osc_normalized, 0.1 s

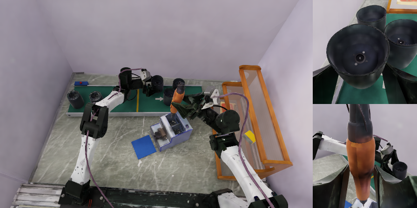R 327 -93 371, 52 82 25, 85 -53 -2, 38. L 593 5 121, 31 -95 -8, -95 -30 -11, 69. Camera -101 -22 985, 54 2 -84, 6 -100 2

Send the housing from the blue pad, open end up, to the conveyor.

[0.000, 0.000, 0.000, 0.000, 0.000, 0.000, 0.54, 0.006, 0.000, 0.005, -0.006, -0.023, 0.002, -0.23]
